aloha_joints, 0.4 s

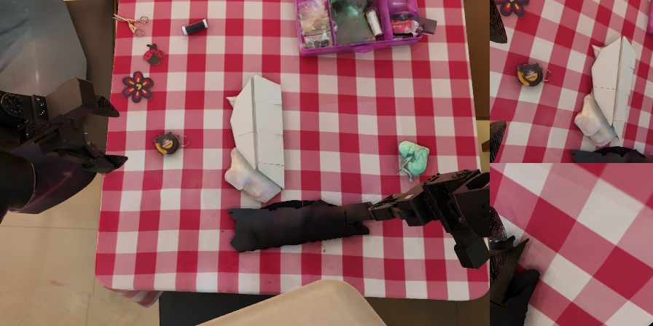R joints -48 -77 77 -113 92 -49 3, 289 -272 20, 7 38 -92, -48 83 30, 9. L joints -21 52 -19 -113 -4 44 -81, 441 230 165, 10 -53 -85, -98 -18 0, 82. Camera 189 16 995, 22 -1 -98, -7 -100 0
[-0.375, 0.906, -0.335, -1.968, -0.071, 0.760, -1.406, 0.88, -0.842, -1.344, 1.345, -1.978, 1.607, -0.848, 0.045, 0.10]

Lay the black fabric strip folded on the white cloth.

[-0.375, 0.906, -0.335, -1.968, -0.071, 0.760, -1.406, 0.89, -0.859, -1.336, 1.337, -1.976, 1.579, -0.885, 0.064, 0.00]
